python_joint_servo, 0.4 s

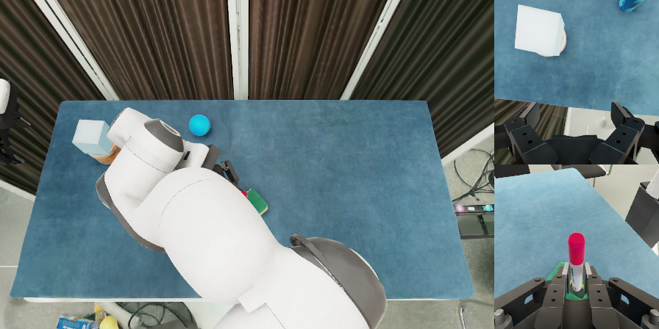R joints 49 44 -2 -83 -21 81 110, 431 63 115, -19 -75 -63, -97 23 2, 16. L joints 29 5 6 -121 -2 126 66, 458 564 225, 0 -2 -100, -96 -27 0, 85. Camera 216 -4 877, 37 7 -93, 15 -99 -2
right.servo_j([0.849, 0.763, -0.036, -1.457, -0.374, 1.414, 1.917])
right.gripper.move(0.016)
left.servo_j([0.500, 0.093, 0.112, -2.111, -0.040, 2.194, 1.148])
left.gripper.move(0.085)

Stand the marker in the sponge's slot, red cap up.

right.servo_j([0.848, 0.794, -0.041, -1.452, -0.372, 1.459, 1.941])
right.gripper.move(0.000)
